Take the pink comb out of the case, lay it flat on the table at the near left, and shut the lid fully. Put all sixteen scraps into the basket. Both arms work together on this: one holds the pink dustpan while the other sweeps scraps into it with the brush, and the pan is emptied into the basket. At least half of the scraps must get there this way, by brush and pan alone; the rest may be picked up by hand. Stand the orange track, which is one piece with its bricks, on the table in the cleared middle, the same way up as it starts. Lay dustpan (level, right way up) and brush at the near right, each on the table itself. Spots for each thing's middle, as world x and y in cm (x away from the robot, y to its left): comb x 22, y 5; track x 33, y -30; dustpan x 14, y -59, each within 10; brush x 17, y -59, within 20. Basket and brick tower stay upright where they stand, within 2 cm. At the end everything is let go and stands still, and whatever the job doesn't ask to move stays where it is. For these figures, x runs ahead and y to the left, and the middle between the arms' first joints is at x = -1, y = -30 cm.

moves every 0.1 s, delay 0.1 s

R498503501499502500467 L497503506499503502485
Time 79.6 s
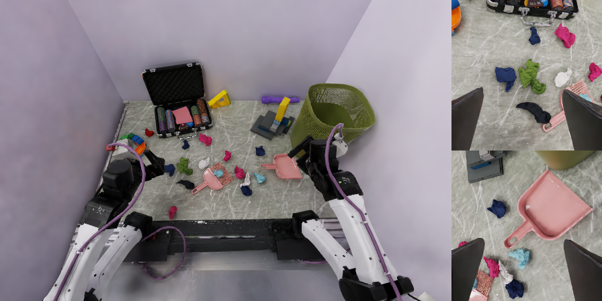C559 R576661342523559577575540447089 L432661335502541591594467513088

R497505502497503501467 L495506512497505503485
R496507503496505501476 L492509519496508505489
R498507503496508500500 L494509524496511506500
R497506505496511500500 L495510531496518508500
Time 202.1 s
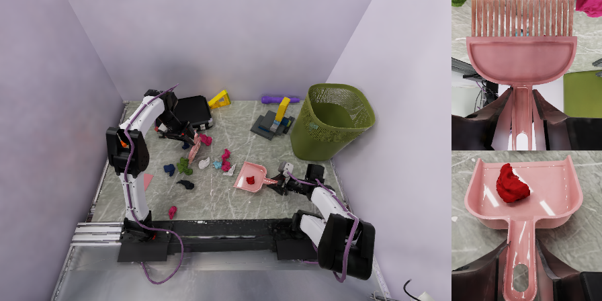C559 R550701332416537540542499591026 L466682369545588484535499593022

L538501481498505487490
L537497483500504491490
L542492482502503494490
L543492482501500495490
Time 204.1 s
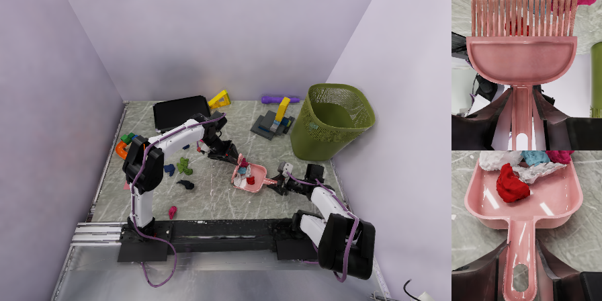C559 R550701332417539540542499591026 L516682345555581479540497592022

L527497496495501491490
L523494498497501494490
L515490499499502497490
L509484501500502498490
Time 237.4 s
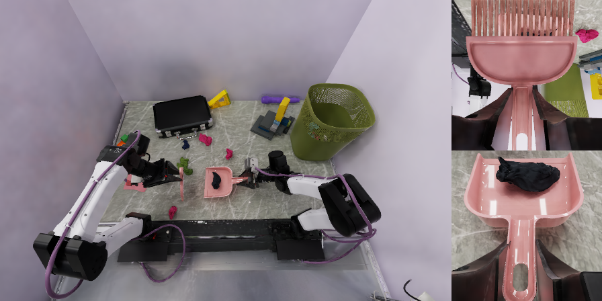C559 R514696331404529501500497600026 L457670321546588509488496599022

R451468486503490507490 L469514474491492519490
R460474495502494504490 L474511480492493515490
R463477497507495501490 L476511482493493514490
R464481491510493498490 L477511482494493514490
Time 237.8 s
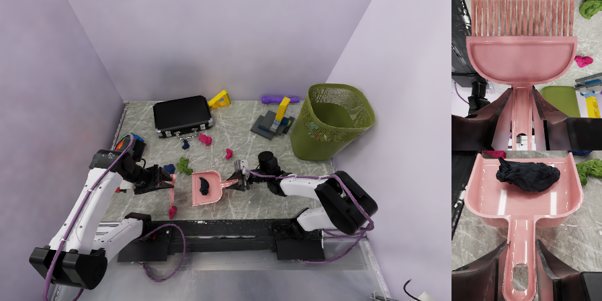C559 R502691324404524489488496599026 L450672315532594507483498598022

R471485491509494498490 L481509484495494512490
R471497486507494497490 L485508487495495510490
R474508489505497497490 L489508489495496507490
R480508494504498498490 L492507492495497505490
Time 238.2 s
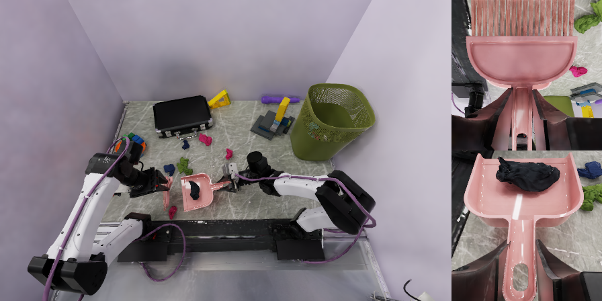C559 R493689320405528484480490598026 L447673313525596509480496598022

R487507494503499499490 L493507493496497504490
R494502500503500500490 L494506493496497504490
R495497502503501502490 L494506493496497504490
R499502501501501500490 L495506494496498504490
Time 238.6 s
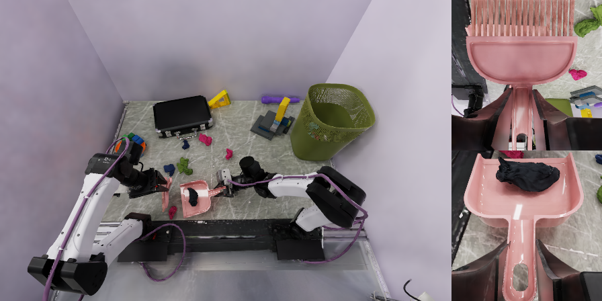C559 R490695317408534482479493597026 L446673312523597508479497598022

R501504499500501500490 L497505494497499503490
R502504497500500500490 L498504495
R503507495499500499490 L500503497
R503506495499500499490 L500501498
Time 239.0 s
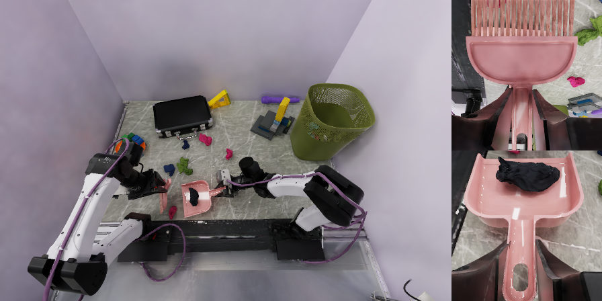C559 R491698317408536483480494598026 L444674311520598506476499597022

R503506495499500499490
R503505495
R504506494499499499490
R504506493498499498490
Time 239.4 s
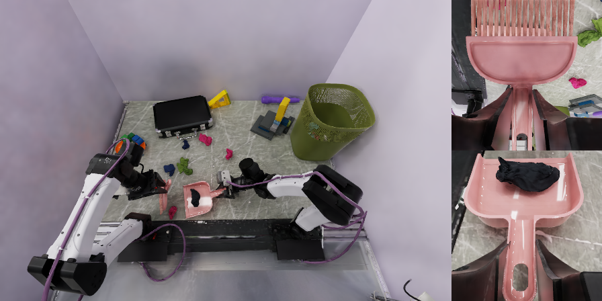C559 R492700317409539484481496598026 L445674311520598506477499597022

R503505494
R502503495
R502502495
R501501495
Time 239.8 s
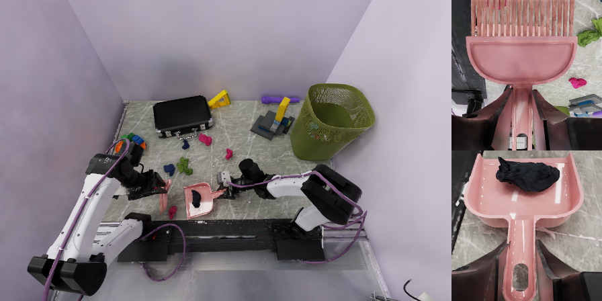C559 R493701316410540484481497598026 L445674311520598506477499597022

R501500495
R501500495
R501500495
R501500495
R500498497
R500498498
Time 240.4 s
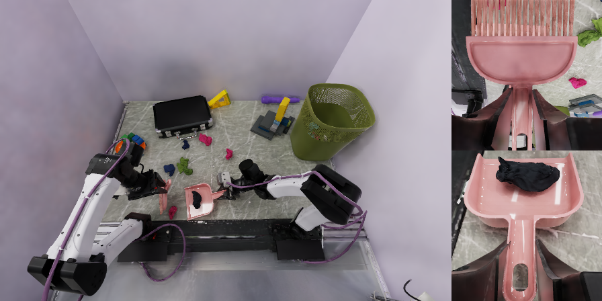C559 R493702316410540483481498598026 L445674311520598506477499597022

R500498498
R500498498
R500498498
R500498498
R499498498
R499498499
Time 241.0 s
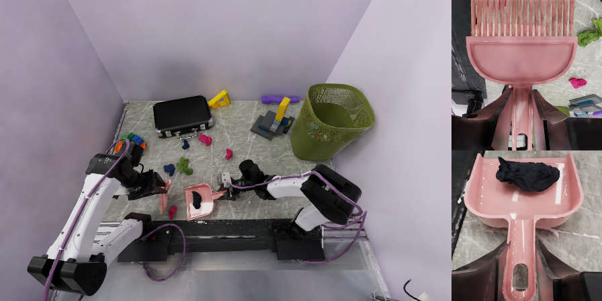C559 R493702315410540483480497598026 L445674311520598506477499597022

R500498499
R500498500
R500498500
R500498500
R500498500
R500498501
hold
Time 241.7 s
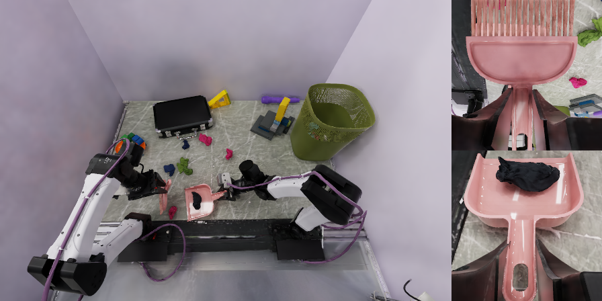C559 R493702315410540483480497598026 L445674311520598506477499597022

hold
hold
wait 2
R499500501 L499503498501501498490
L498505495503502496490
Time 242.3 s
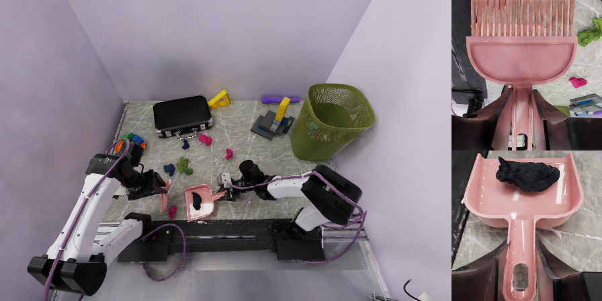C559 R493702314410540482479498598026 L445674311520598506477499597022

R499501501501500499490 L495512490504505492490
R499502501 L493517488504507489490
R499502501 L493522486504511486490
R499502502 L494524485505514484490
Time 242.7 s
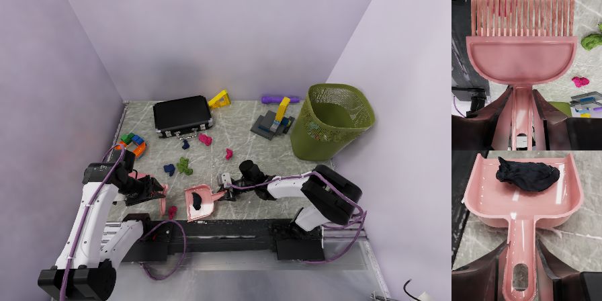C559 R493702314410540482479498598026 L442679307527596507477500597022

R499502502 L502518489506515483490
R499502502 L509511494507514483490
R499502502 L517502501508513483490
R499502502 L521499506506508482490
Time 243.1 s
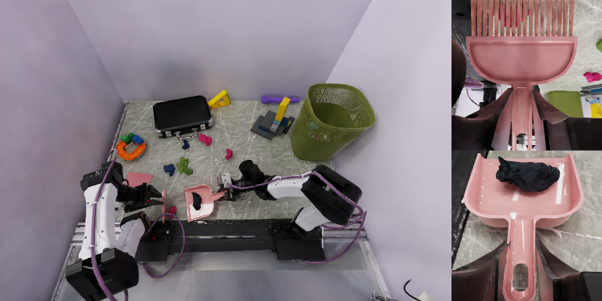C559 R493702314410540482479498598026 L442685304541591506485500599022

R499502502 L525498509506504483490
R499502502 L529497512506501484490
R499502502 L534495513505500486490
R499502502 L537493516504497488490
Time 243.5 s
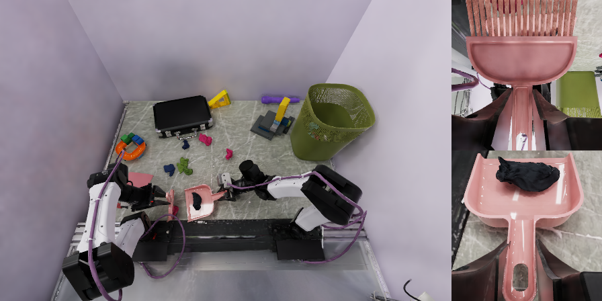C559 R493702314410540482479498598026 L449686304554584506494497600022

R499502502 L536492518502495488490
R499502502 L533492519501493486490
R500502502 L529492521499491485490
R500502502 L526492521499491484490
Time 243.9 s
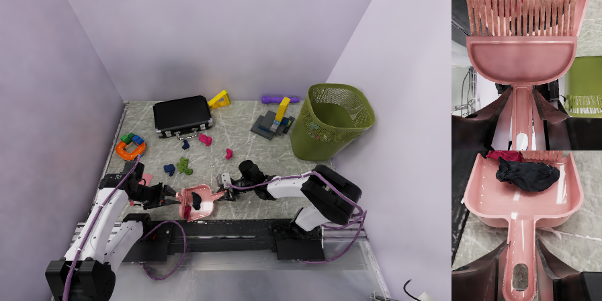C559 R493702314410540482479497598026 L459685305562578505498495600022

R501502502 L521489519500493488490
R501501501 L517485517501494491490
R501501501 L512482514501495495490
L508481512501496498490
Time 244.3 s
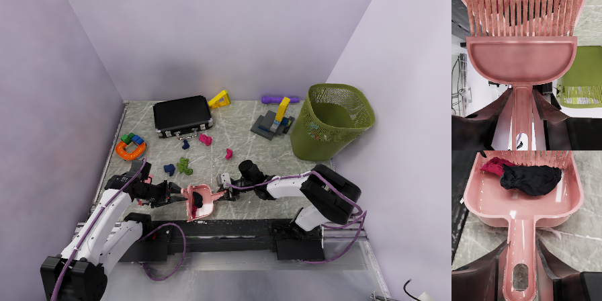C559 R493702315410540482479497598026 L465684308568573507493496600022

L499479509501496503490
L492478507501496508490
L482480502499496513490
L477483498498497516490
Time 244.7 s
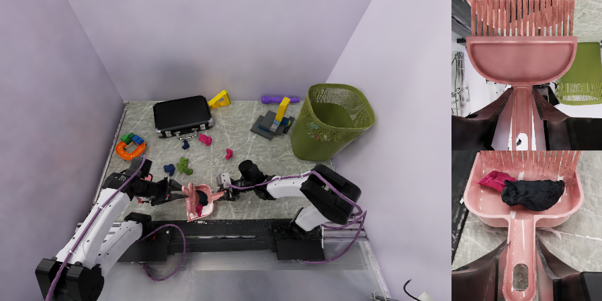C559 R493702315410540482479497598026 L465679309566574509493495600022

L476487496497497516490
L480492495497499514490
L482496493497499513490
L484497494497499511490
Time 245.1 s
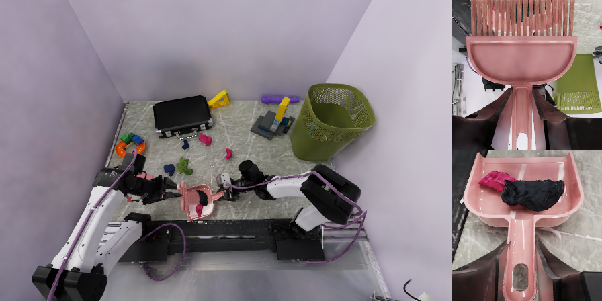C559 R493702315410540482479497598026 L460675308556582509491496599022

L485496496498499510490
L486495498499499509490
L487495499499499509490
L487495499499499509490
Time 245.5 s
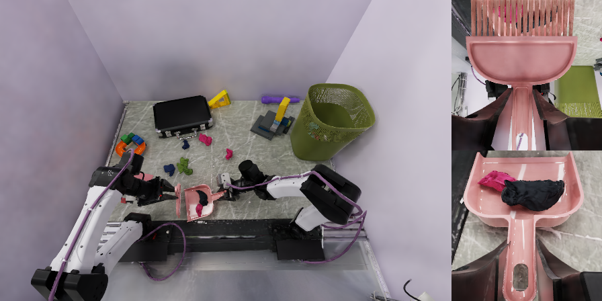C559 R493702315410540482479497598026 L456674306548587506491497600022

L488495500499499508490
L491496502499499506490
L493497503500499504490
L495497504
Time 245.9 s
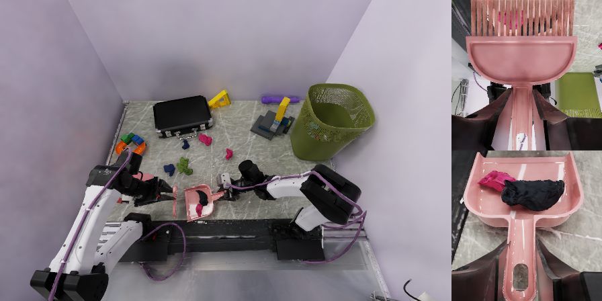C559 R493702315410540482479497598026 L454674305544589506491498600022

L496496504
L497496505
L497496505
L497496505
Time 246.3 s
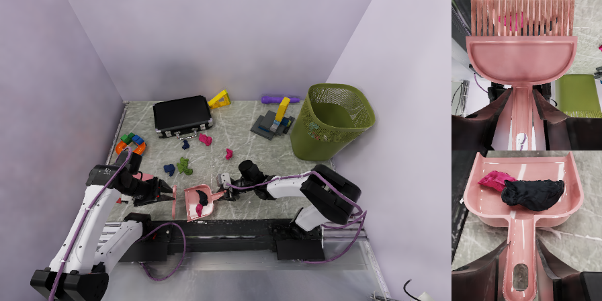C559 R493702315410540482479497598026 L454674305543590506492498600022

L498498503
hold
hold
hold
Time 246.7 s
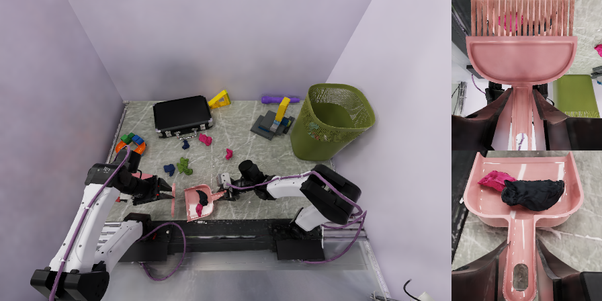C559 R493702315410540482479497598026 L453673306542590507491497600022

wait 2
L500499507
L500498513
L500496528500501501490
L499495539
L499496534503502501490
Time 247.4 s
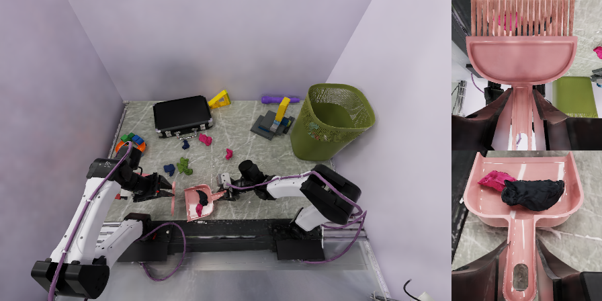C559 R493702315410540482479497598026 L453672309542591503491501600022

L498497537504502501490
L498497539505503501490
L498494546505503501490
L497495551505503501490
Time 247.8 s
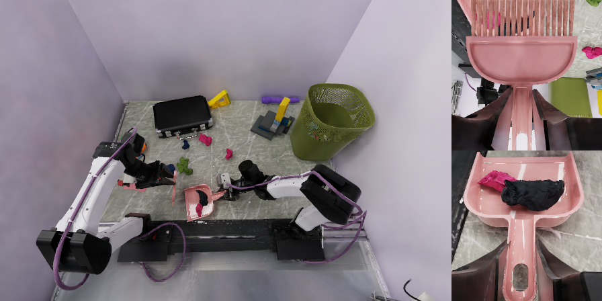C559 R493702315410540482479497598026 L452671320541591502493501600022

L496499551504503501490
L496499550504503501490
L497496535505502501490
L497497535504502501490
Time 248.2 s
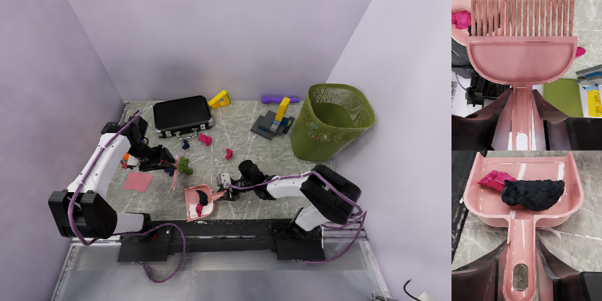C559 R493702315410540482479497598026 L452671336540592500495502600022

L495499536503502501490
L494499544502502501490
L495501533
R497492502501500502490 L495501531
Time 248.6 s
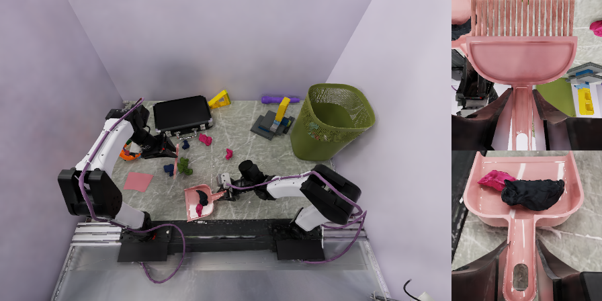C559 R493702315410541482479497598026 L450671348539592502497500600022

R494485505503500504490 L494501532502502501490
R491478507504500506490 L493500541502503501490
R491478505503499507490 L494502531
R497476503501498510490 L493503528
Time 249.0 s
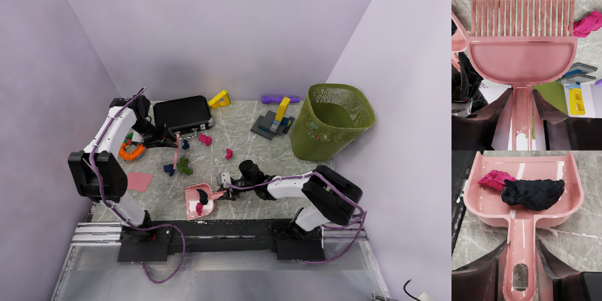C559 R493702316410541484481496598026 L449671361539592503498498600022

R503475501498498513490 L493502528499502501490
R506474499497497515490 L492500531
R513467505496499518490 L492503529500502501490
R517460510497500520490 L493504521
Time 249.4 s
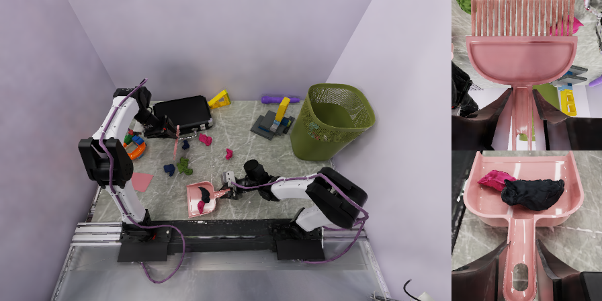C559 R496700317408536486484496599026 L447672372538592503500497600022

R516459512498500519490 L495501514
R515461518501502515490 L497499507
R514466521503503510490 L498499499
R518471527503505506490 L499499496
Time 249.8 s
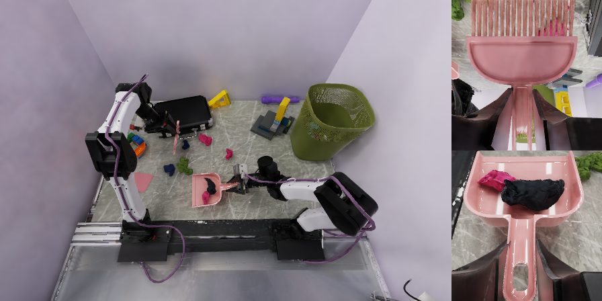C559 R503693323403525494493495600026 L446673378538593502501497600022

R515477522502504504490 L499499497
R517481523502504502490 L498499498
R519480525504505501490 L498499498
R524477531505507501490 L498499499
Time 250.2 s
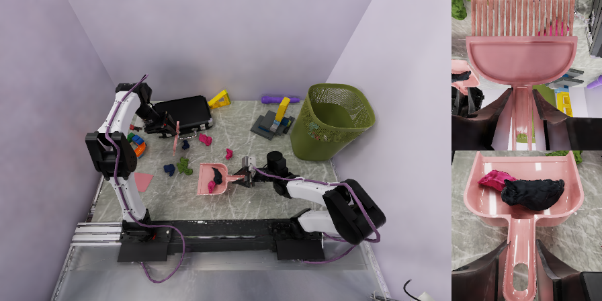C559 R510690331403525506504493600026 L446673377538593501501498600022

R518477525506505502490 L499499499
R520480523505505501490
R524484521504506500490
R531484526504509500490
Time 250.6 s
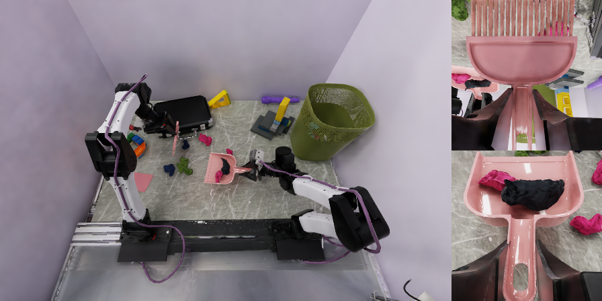C559 R518688340405527518516490598026 L445674377538593501501498600022

R523483521505506501490
R523488517504505501490
R526493515503506500490
R534497518503509499490
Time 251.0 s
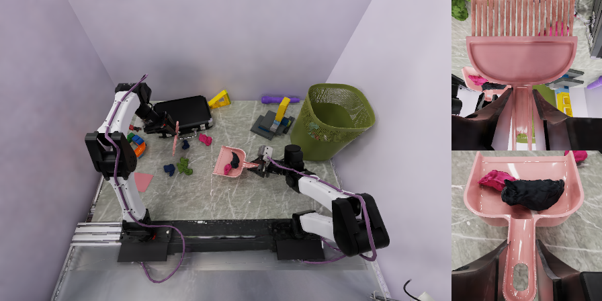C559 R528688346410530531528487595026 L445674377538593501501498600022

R525495513503505500490
R524499510502505500490
R526503509501505500490
R524503509501505500490
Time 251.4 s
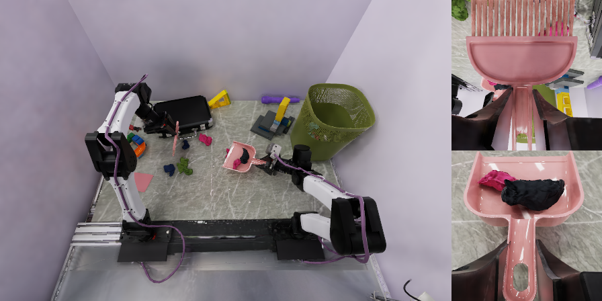C559 R539690351415532542539485591026 L445674377538593501501498600022

R519506505499503501490
R511509500497501501490
R506512495495500502490
R502512492494499502490
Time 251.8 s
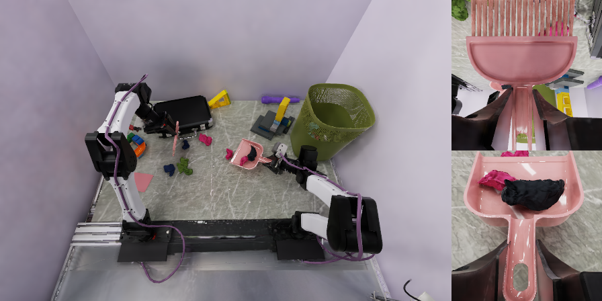C559 R546692354420534549546483587026 L445674377538593501501498600022

R498514490493498503490
R498514490492499503490
R498514490492499503490
R499510493493499502490
